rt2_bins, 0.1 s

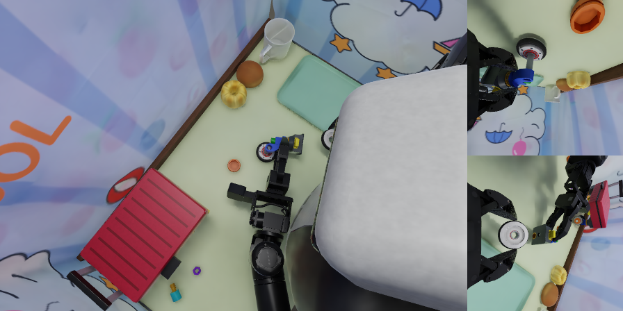R 79 -259 92, 58 52 -63, 67 -74 0, 67. L 194 -167 78, 36 -87 -33, 15 -30 94, 38. Camera 200 85 871, 12 -17 -98, -82 -58 0

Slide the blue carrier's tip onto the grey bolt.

0 128 128 128 128 128 128 112 128 128 128 128 128 128 191
